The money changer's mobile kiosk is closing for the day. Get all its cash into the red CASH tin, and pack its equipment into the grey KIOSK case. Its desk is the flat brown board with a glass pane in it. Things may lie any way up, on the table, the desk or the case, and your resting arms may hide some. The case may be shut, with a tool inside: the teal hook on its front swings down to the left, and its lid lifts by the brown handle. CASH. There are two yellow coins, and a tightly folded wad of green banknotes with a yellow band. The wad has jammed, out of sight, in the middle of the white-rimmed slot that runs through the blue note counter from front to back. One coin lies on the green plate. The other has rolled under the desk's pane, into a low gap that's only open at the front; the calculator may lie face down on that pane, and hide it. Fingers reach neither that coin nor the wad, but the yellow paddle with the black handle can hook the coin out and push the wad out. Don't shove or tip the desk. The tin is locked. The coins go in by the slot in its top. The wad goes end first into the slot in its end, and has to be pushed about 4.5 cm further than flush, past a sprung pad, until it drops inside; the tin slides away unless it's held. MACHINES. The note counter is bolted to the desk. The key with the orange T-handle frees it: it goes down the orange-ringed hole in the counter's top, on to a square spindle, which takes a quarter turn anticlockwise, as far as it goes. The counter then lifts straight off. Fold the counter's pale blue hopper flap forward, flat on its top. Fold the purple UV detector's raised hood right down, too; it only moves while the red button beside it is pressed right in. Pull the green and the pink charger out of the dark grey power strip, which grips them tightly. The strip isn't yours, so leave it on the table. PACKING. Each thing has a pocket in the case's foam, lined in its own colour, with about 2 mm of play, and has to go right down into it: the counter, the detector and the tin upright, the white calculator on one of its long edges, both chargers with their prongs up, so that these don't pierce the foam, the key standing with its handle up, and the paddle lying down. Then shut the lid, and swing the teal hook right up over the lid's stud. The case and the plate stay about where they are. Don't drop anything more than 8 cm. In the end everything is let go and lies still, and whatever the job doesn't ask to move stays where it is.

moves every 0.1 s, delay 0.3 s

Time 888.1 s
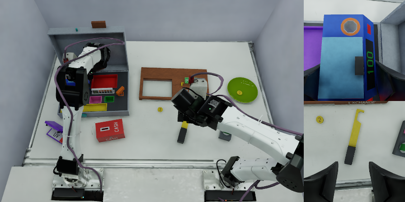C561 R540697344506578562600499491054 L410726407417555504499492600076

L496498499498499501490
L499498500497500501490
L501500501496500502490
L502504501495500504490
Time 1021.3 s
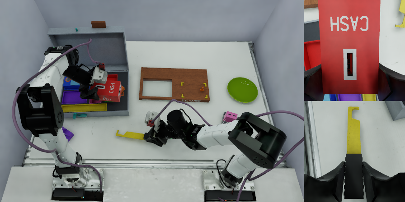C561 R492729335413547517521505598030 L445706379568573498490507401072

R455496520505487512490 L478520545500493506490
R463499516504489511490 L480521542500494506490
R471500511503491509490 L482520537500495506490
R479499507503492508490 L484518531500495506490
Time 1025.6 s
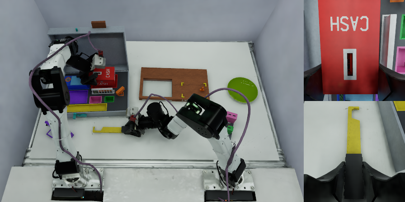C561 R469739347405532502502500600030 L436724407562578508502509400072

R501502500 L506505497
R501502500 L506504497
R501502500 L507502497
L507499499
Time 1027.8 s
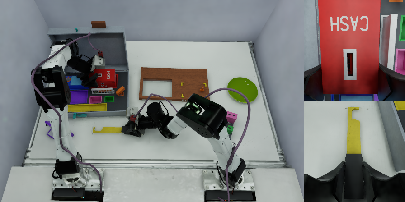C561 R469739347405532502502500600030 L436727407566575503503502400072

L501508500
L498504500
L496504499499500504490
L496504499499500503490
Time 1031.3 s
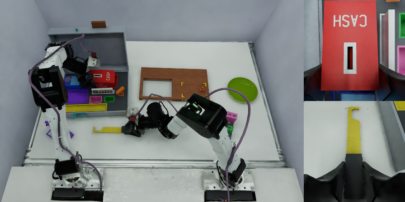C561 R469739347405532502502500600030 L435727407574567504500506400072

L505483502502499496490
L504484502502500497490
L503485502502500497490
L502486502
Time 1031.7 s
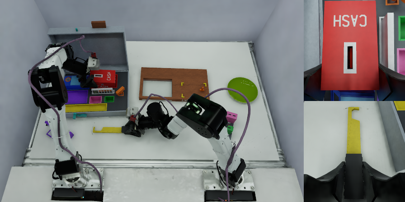C561 R469739347405532502502500600030 L436727407576565505501507400072

L501487502
L500490502
L499495501
hold
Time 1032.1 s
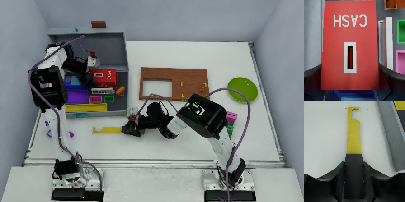C561 R469739347405532502502500600030 L437725407578563506501508400072

L499504498
L499504499
L498504499
L498504499
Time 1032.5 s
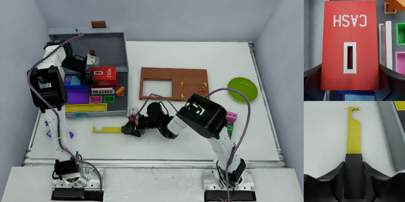C561 R469739347405532502502500600030 L437722407578562506501509400072

L499504499
L499504499
L499504499
L499504499
L499503499
L499503499499500498490
L498503499499500496490
L499503499499500496490
L501503499498500496490
L503503499498500497490
L505503499498500497490
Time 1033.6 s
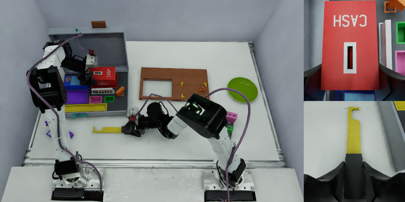C561 R469739347405532502502500600030 L436722407578562507501510400072

L505503500498500497490
L504504500498500497490
L504504500
L503504500
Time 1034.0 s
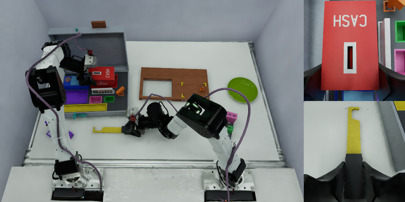C561 R469739347405532502502500600030 L436722407579561507502509400072

L501502500
hold
hold
hold
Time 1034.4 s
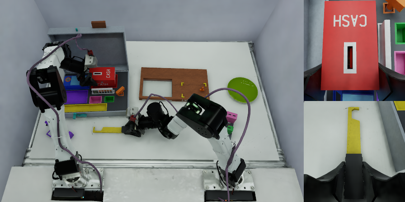C561 R469739347405532502502500600030 L437723407580559506502508400072

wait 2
L501500501
L503501501
L502503501
L501505501
L501507501
L501509501
L501508501
L501508501
L502507500
L503507499
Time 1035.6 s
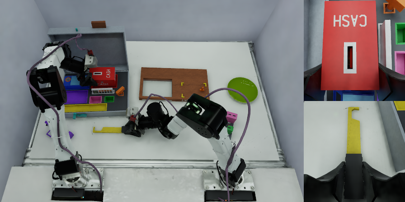C561 R469739347405532502502500600030 L437724407580559506502508400072

L504507498
L505507496
L506505496
L507503496
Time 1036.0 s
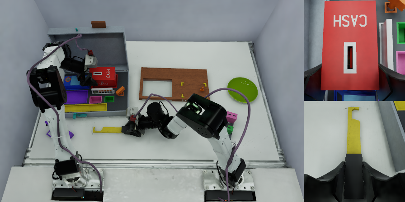C561 R469739347405532502502500600030 L437724407580559506502508400072

L506500498
L505499499
L503499499500500500490
L501501500500500499490
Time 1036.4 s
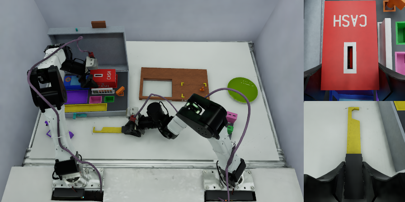C561 R469739347405532502502500600030 L437727406580559506502507400072

L500503500498500498490
L500506501497500497490
L499508501496500496490
L500509500496501496490
L500507500497501496490
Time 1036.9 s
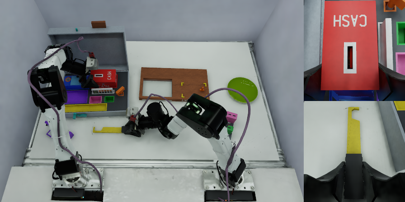C561 R469739347405532502502500600030 L437727407581559505502506400072

L501504499498500497490
L501503499
L501503499
L501503499
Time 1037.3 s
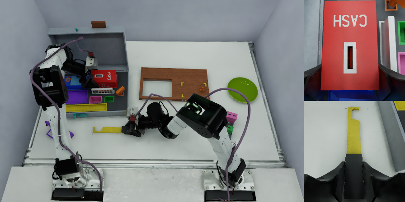C561 R469739347405532502502500600030 L437729407582557502502502400072

L501503499
L501503499
L501503499
L501503499
L501503499
L501503499
L501503499
L500503500
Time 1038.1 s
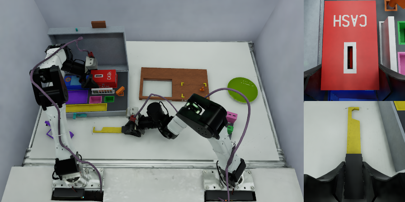C561 R469739347405532502502500600030 L437729407583556503502502400072

L499503500
L499503500
L499503500
R500500500500500500525 L499503500500501501517
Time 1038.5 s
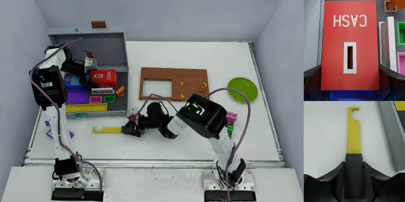C561 R469739347405532502502500600030 L437729407584555503502502400072

R500500500500500500525 L499503500500501501517
R500499500501499501522 L499503500500501501515
R499497502 L497503499
R499497502 L497503499499501503500
R498497502 L496503499499501503500
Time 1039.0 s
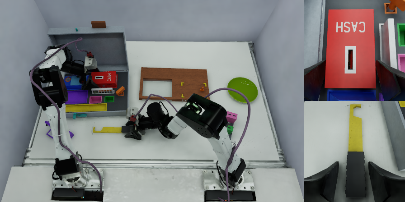C561 R469740346406533501501502600053 L438729407585553503503502400088

R498497501 L496503499499501503500
R500495502 L495500499499501503500
R502493502 L495497499500501503500
R507486501 L492489498500501503500
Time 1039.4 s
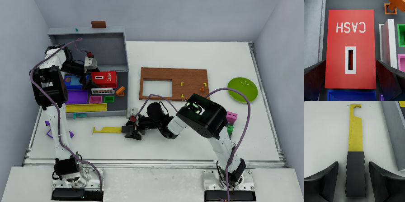C561 R469740346406533501501501600054 L438729407585552503503501400088

R511478500 L489482498
R520467499498502499500 L491468492499500504500
R524455499497504499500 L495459485498500506500
R528445500494507498508 L503454470496499511500
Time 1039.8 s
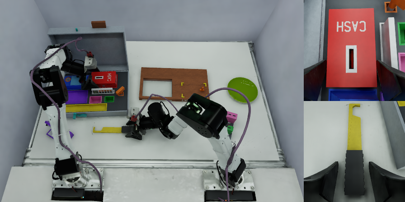C561 R472740346406533502503501600054 L437727408584554502501503400088

R528436502492511498508 L512443460498499517500
R527438503491512498505 L519449454499499520468
R528446501489513496500 L525462452498499522468
R524460498489511496500 L521481459497498519477
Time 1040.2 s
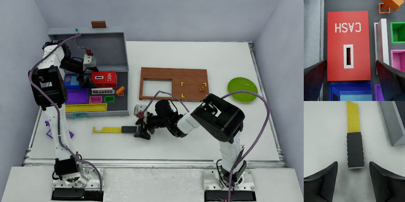C561 R483733346409542507511509599061 L436721404580560501500503400088

R524472496488511495500 L515498466498496520500
R524476497489511496500 L512505469500495521500
R522476499491510497500 L511503471502495520500
R522474500492511498500 L515498472504496520500
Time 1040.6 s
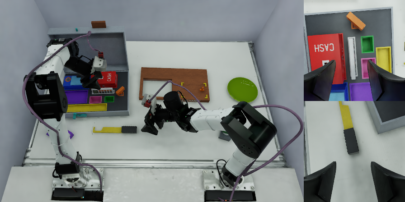C561 R493722346414550514526518595061 L446712388568573496495500400056

R522474500492511498500 L515496474505496521500
R520475501492510499500 L513498475505495520500
R520475502492511498500 L514500472504495520500
R520474503493511498500 L513500471504494520500
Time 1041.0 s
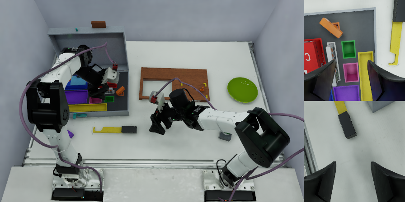C561 R503722345422560517539527588061 L452714377553585494493497400056

R517472504494510499500 L512500473505494519500
R517468506495511500500 L513501472505494519500
R518469507495511500500 L513503472505494520500
R516470507496510500500 L511503474505493518500
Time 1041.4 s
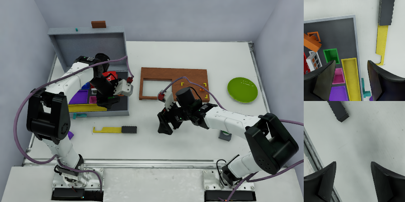C561 R514723344430570517553534578061 L459716365536593493491496401056

R516471506496510499500 L510511476505493517500
R517471506496511499500 L508517478506492516500
R516472506496510499500 L507521481506493514500
R522472507495512498500 L509526482506493513500
